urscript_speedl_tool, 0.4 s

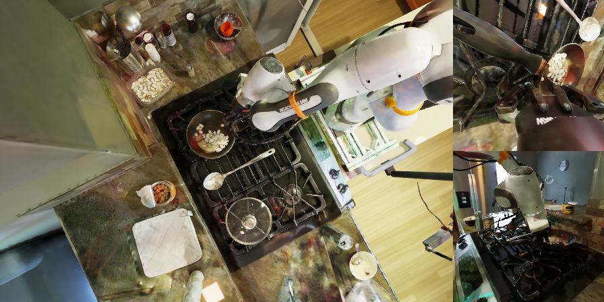R 12 966 186, -35 88 -31, -65 -47 -59, 37. Camera 1058, 0 100 6, 100 0 0

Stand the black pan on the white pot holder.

speedl(in_tool([0.001, -0.001, 0.000, 0.00, 0.00, 0.00]), a=5)
rq_move(146)
